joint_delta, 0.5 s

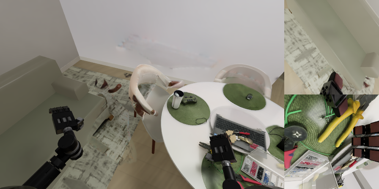R joints 107 -63 -144 -72 -76 50 81, 480 -519 29, 56 27 -79, 57 -81 13, 65, tips -29 90 163, -17 158 184, -25 181 160, -23 199 131. L joints 59 79 128 69 63 -65 111, 607 486 139, 74 -19 -64, -19 -98 8, 122, tips -34 -91 164, 69 -223 214, 66 -250 188, 61 -267 155. Torso joints 54. Base. Camera 109 0 943, 71 -1 -71, 0 -100 1

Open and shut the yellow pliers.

R506509477512477495535478t503502498i495487489m488476480r489476482 Lt500500500i500500500m500500500r499500500 B500500500
